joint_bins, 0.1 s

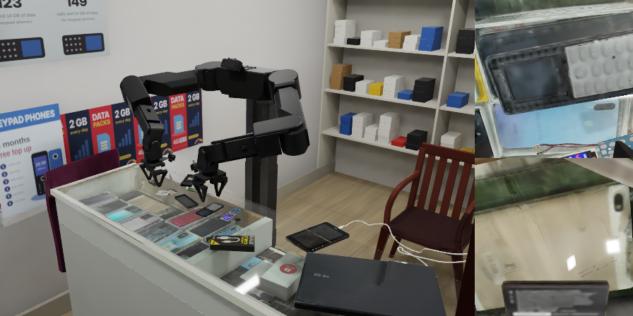R joints -80 37 114 -103 31 62 -13, 484 -203 13, 0 -1 -100, 21 98 -1, 88. L joints 71 -39 -91 90 62 -44 -72, 525 174 70, 0 -1 -100, -99 13 0, 67. Torso joints 0. Base. Camera 1605 1244 772, -71 -62 -34, -66 75 0

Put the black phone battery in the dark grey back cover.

129 127 128 128 129 127 128 225 128 128 128 128 128 128 128 174 128 128 128 128
